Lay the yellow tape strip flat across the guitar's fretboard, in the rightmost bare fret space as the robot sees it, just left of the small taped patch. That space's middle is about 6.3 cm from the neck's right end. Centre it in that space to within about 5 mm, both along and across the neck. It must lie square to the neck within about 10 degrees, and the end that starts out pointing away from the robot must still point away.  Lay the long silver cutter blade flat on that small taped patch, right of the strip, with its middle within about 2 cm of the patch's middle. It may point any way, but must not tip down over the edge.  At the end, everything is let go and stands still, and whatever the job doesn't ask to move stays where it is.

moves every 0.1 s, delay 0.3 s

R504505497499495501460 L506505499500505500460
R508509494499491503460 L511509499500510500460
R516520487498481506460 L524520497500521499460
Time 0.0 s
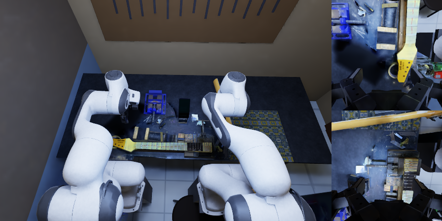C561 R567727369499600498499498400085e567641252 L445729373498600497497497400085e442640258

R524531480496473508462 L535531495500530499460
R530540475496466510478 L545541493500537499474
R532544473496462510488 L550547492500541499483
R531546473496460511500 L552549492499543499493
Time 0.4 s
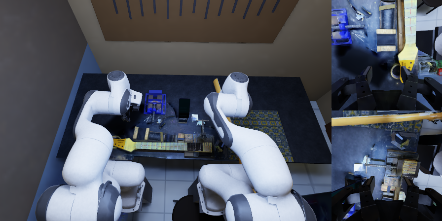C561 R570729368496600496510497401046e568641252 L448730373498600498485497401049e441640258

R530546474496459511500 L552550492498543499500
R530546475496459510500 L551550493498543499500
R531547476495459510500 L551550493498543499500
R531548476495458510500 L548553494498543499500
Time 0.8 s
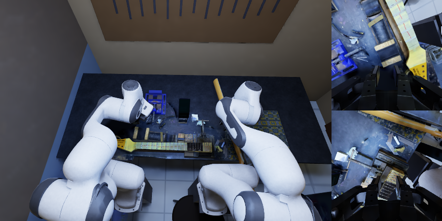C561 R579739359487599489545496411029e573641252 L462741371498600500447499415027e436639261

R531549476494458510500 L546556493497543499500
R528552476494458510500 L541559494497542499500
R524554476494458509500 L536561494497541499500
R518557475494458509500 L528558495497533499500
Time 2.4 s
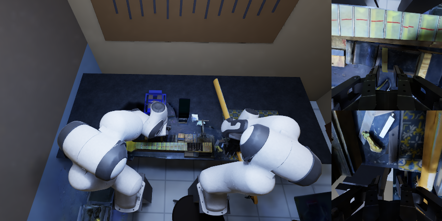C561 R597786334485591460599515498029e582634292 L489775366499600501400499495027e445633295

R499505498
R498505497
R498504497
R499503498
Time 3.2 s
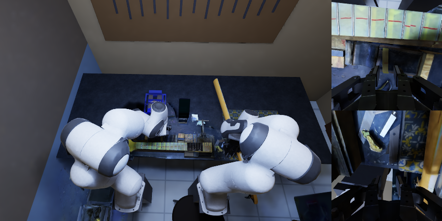C561 R597787333485590460599516500029e582634293 L489777366499600500400499495027e446633298

hold
hold
hold
hold
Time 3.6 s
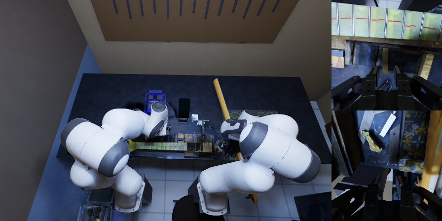C561 R597787333485590460599516499029e581634294 L489777366499600500400499495027e446633298

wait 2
L500507499
L500515498
L501527497500501500500
L500538495499502500500
L500542494
L501542495
L501534496
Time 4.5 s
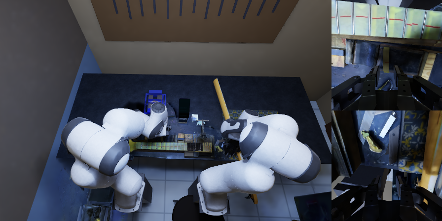C561 R597787334485591460599516499029e581634294 L490779367501600501400501495027e447633299

L502525498
L502516499
L503510501
L504507502
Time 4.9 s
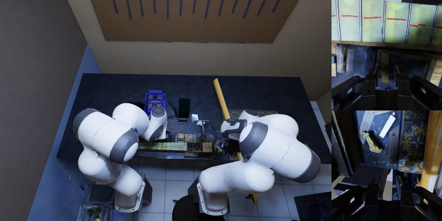C561 R597787334485591460599516499029e581634294 L489788365501600501400501496027e452635307

L504506502
L503506501
L503507501
L503507500
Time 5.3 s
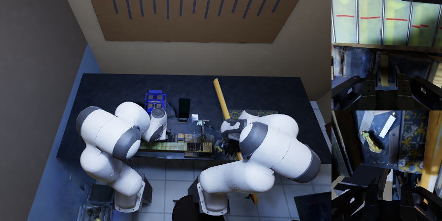C561 R597787334485591460599516499029e581634294 L489789365500600500400500496027e454635310

L502506501
L502505501
L501502501
hold
hold
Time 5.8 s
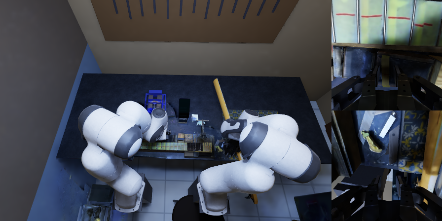C561 R597787334485591460599516499029e581634294 L490791365500600500400500497027e455636311

L499498500
L499498499
L499498499
L499498499
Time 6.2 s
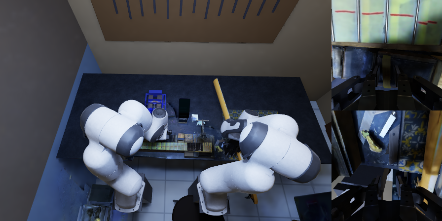C561 R597787333485590460599516499029e581634294 L490792365500600499400500497027e456636313

L499498499
L499498499
L499498499
L499498499501500500473
L499498499501500500473
L499498499501500500474
L498498498500500500487
L498498498500500500486
L498498498500500500486
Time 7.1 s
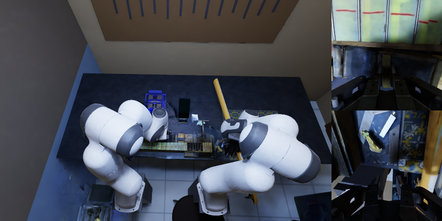C561 R597787333485590460599516499029e581634294 L490791366500600500400500497014e456636313

L498498498
L499498498
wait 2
L500499501
hold
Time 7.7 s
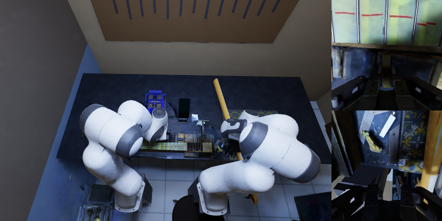C561 R597787333485590460599516499029e581634294 L490791365500600500400500497014e455636312

hold
hold
L500490500
L500479500
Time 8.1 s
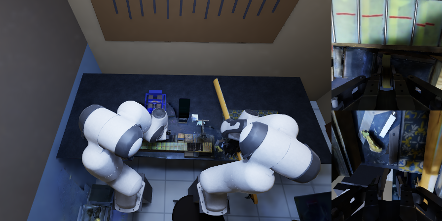C561 R597787333485590460599516499029e581634294 L490791365500600500400500497014e454635311

L506455499500501500490
L512433499
L536427496502502500490
L558428493502502499490
L579447485502503499490
L592467478500503499490
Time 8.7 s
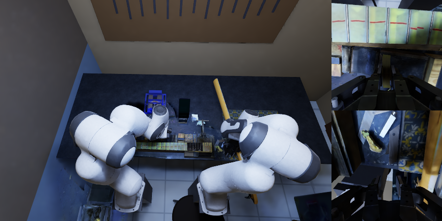C561 R597787333485590460599516499029e581634294 L491781365499600499400499498014e450634302

L597489472499503500490
L598503468498503500490
L595514467496502501490
L594522467496502501490
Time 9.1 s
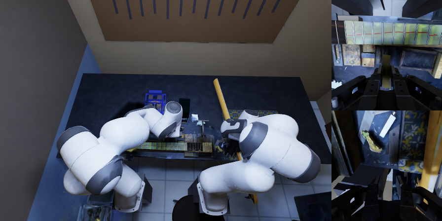C561 R597787333485590460599516499029e581634294 L511763360500600505400500501014e445633289

L583527474496502501490
L573530481496502502490
L554528491497501501490
L540525499
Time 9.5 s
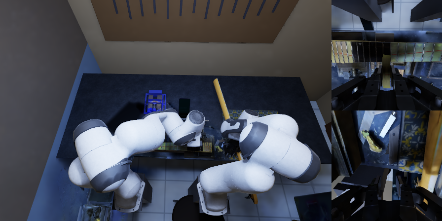C561 R597787333485590460599516499029e581634294 L536762347501600505400501502014e452633293

L525519504
L517514505
L513510504
L511508504
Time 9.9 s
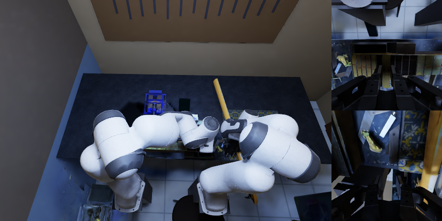C561 R597787333485590460599516499029e581634294 L549767342500600503400500503014e461635301

L510508504
L510509504
L510509503
L508508502
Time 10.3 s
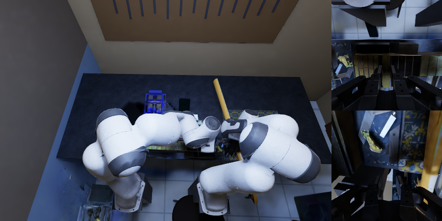C561 R597787333485590460599516499029e581634294 L550768342500600503400500503014e463636303

L505506502
L502503502
hold
L499497500
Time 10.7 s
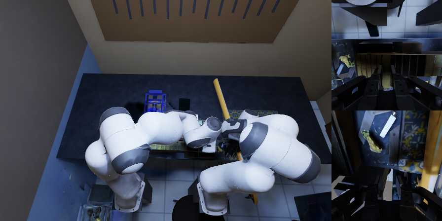C561 R597787333485590460599516499029e581634294 L552770342500600503400500503014e465637305

L498496499
L498496499
L497496499
L497496500
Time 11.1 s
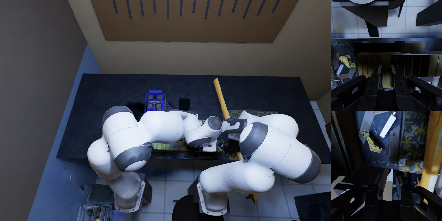C561 R597787333485590460599516499029e581634294 L553771343500600502400500503014e467637306

L497496500
L497496500
L497497500
L497498499
L496499499
L496500498
L496501498
L497501499
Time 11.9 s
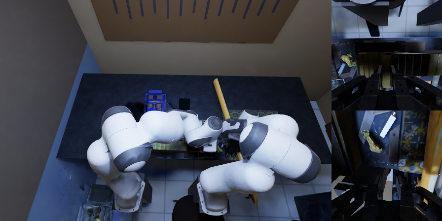C561 R597787333485590460599516499029e581634294 L554770343501600503400501504014e466637306

L498500499
hold
hold
hold
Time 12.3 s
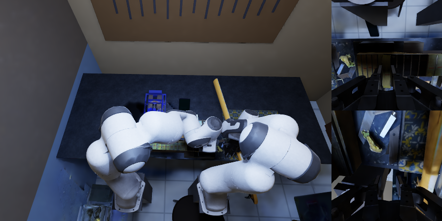C561 R597787333485590460599516499029e581634294 L553770343500600503400500504014e466637306

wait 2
L500506500
L500511500
L501513501
L502515502
L504513503
L506512503
L506511503
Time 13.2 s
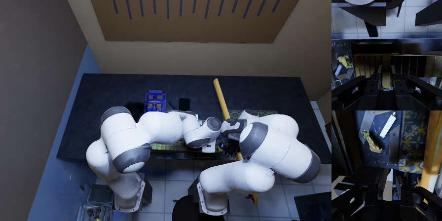C561 R597787333485590460599516499029e581634294 L551771342500600503400499503014e466637305

L507511504
L507511504
L507511504
L506510503
L505508502
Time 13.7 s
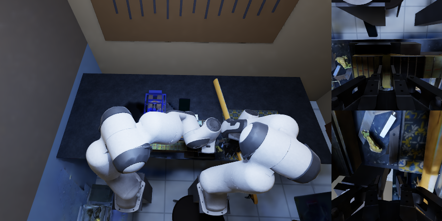C561 R597787333485590460599516499029e581634294 L551771342499600503400499503014e466637306

L504504502
L504500502
L504497503
L502498502
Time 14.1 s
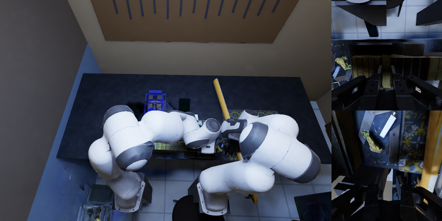C561 R597787333485590460599516499029e581634294 L552774342500600503400500504014e467638307

hold
hold
L498499499
L498499499
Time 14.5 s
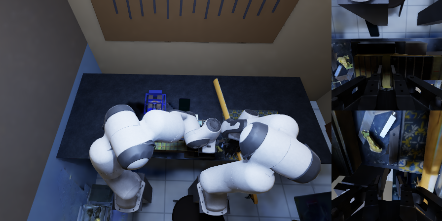C561 R597787333485590460599516499029e581634294 L553774343501600503400501504014e468638308

L498499499
L498499499
hold
hold
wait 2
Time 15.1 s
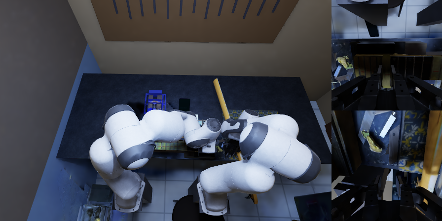C561 R597787333485590460599516499029e581634294 L553774343500600503400500503014e468638308

L500499500500500500514
L500499500500500500514
L500499500500500500514
L500499500500500500507
hold
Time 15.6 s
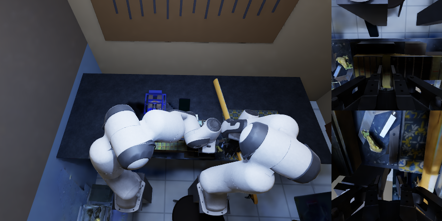C561 R597787333485590460599516499029e581634294 L553774343500600502400500503018e468638308

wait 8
R498506500501505496500 L499490499
R496511499502509493500 L499480500
R493520499504515489500 L487464504500500500540
R492526497505518486500 L474451508500500500540
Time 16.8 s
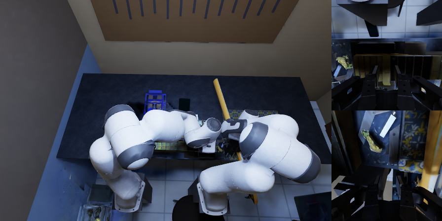C561 R597787333485590460599516499029e581634294 L553774343500600502400500503028e468638308

R495529496504516487500 L452453515499501499540
R500530494502512488500 L435460520500501498540
R505525495500506491500 L420473522500501498530
R509521496499503494500 L413482522500500498518
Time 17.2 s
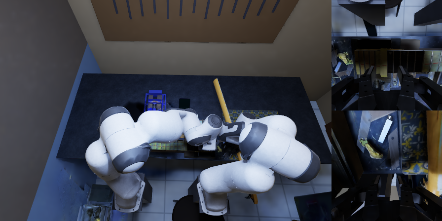C561 R593791334487593467598508484029e581634295 L550766345498600502400498503048e463636304

R509516498498501495500 L414486519
R509512500498499496500 L419487518
R508510500498498497500 L432488513499500497500
R507509501498497497500 L443489510499501496500
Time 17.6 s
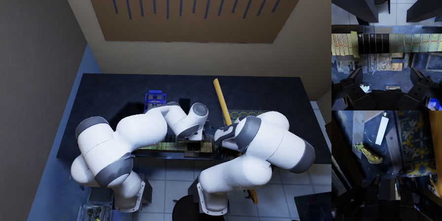C561 R592796333489595470597503475029e579634300 L530757355497600503400497504085e451633294

R507509502499497497500 L461492504499501496500
R507509502499497497500 L475495499499501496500
R507510502499497497500 L488498495499501497500
R507510501498497498500 L495499493499501497500
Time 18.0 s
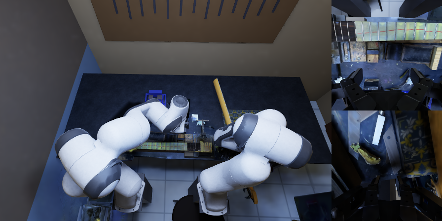C561 R592797332489595470596502473029e579635303 L510754363497600503400497503085e442633286

R507510500498496497500 L498500493499501497500
R508510500498496497500 L499500494499501497500
R508509501498496497500 L499500494499501497500
R508509502498496497500 L499500494499501497500
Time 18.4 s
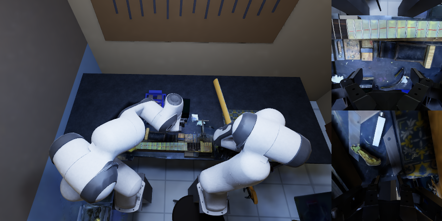C561 R592797333489595470596503473029e578635304 L506753364497600503400497503085e440633283

R508508502498496497500 L499500494499501497500
R508508502499497497500 L499499495
R508507501498497497500 L500499497
R507506499498498498500 L502499498
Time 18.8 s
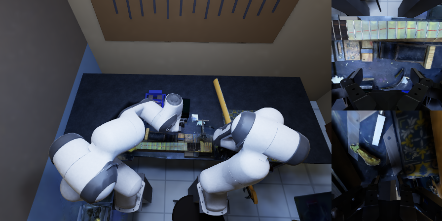C561 R592798332489595470596503473029e578635305 L505753364498600502400498503085e440633283

R505504498498499498500 L503500499
R503503498 L503501500
L503501501
L502501501
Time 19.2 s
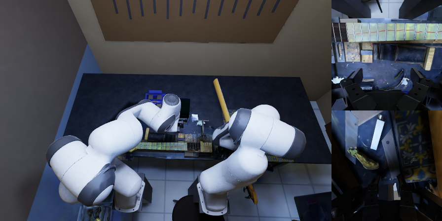C561 R593799333492595469597501476029e577636309 L504753363499600502400499504085e438633281

L501502501
L501502501
L501502501
hold
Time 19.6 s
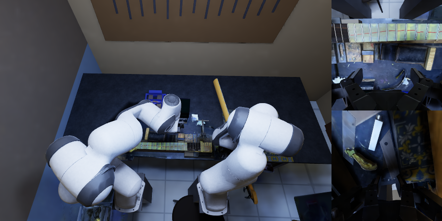C561 R594800333493595468597500477029e576636311 L505753362500600502400500504085e438633281

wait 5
R500500497
R500501496
R500501496
R500501496
R498501496
R496501497
R493501498
R490501499 L500498501
R488501500 L500498501
